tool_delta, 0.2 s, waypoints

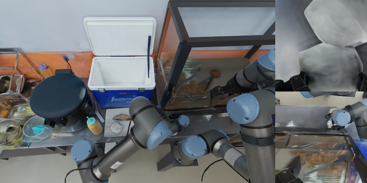R 414 606 366, -2 98 18, -99 0 -13, 87. L 314 1217 384, -3 99 10, 96 0 29, 70. Camera 1234, 1 84 54, 100 -2 0

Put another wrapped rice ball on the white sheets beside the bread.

R500500500500500500499 L504497466499500500499
